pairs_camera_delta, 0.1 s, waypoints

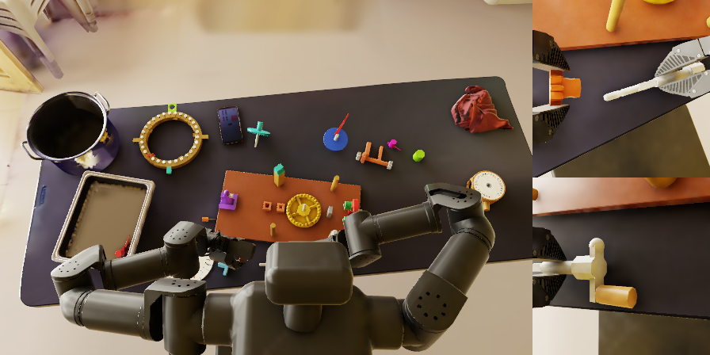R 82 286 1320, -53 33 79, 0 92 -38, 15. L -78 254 1313, 33 29 90, -28 94 -20, 41. Camera 1351, -2 -39 -92

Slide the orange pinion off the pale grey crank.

R: position x=+1 y=-1 z=+1 rotation rx=+0.1 ry=+0.1 rz=+0.2 grip=-15 | L: position x=-1 y=-6 z=+7 rotation rx=+8.0 ry=-0.4 rz=+9.5 grip=-41
